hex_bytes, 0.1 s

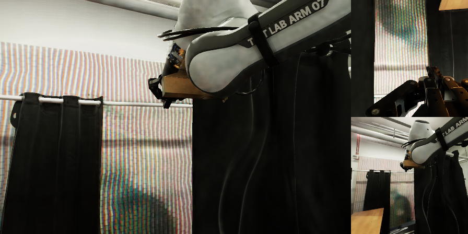R -21 -132 606, -27 42 86, -95 0 -30, 0. Camera 522, 0 -15 99, 100 3 0

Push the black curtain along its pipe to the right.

7FC7ED805800800800FFE
